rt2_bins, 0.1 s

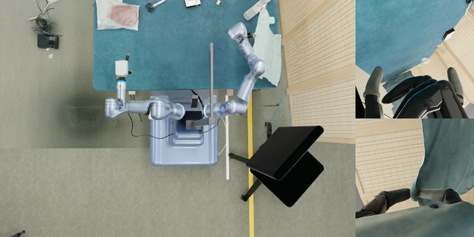R 427 -345 443, 4 -99 -11, 12 11 -99, 8, tips 0 100 110, -14 113 139, -27 84 109, -35 83 78, -49 86 64. L 320 411 205, 47 -67 -57, 85 18 50, 98, tips 30 66 140, 39 151 145, 49 71 98, 49 79 70, 61 81 55. Camera -123 196 1939, 4 -6 -100, -1 -100 6

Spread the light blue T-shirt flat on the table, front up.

0 129 147 121 136 127 128 255 128 128 128 128 128 128 128 128 128 128 128 128 128 128 128 128 128 128 128 128 128 0 128 128 128 128 128 128 128 128 128 128 128 128 128 128 128
